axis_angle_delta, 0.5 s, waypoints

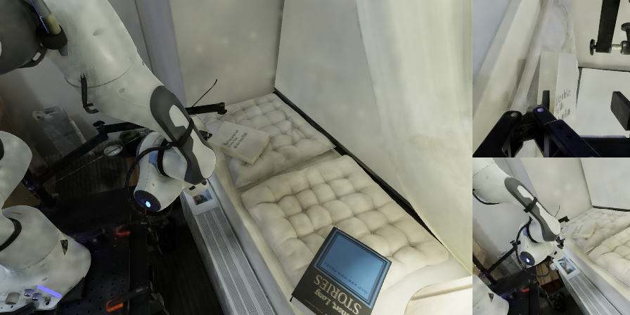R 446 282 116, 55 79 -26, 15 21 97, 64. Camera 369 -366 688, 19 69 -70, 96 -26 0

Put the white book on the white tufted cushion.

position: 2.2 0.8 -4.9; rotation: 0.79 -0.57 -0.23 8.5
